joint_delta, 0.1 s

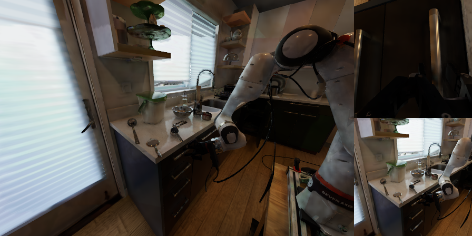R joints -8 28 7 -138 139 122 -70, 575 121 -77, 76 56 -34, 42 -1 91, 36. Camera 234 582 377, 62 -69 -37, -74 -67 1

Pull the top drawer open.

R501500500500500500498501
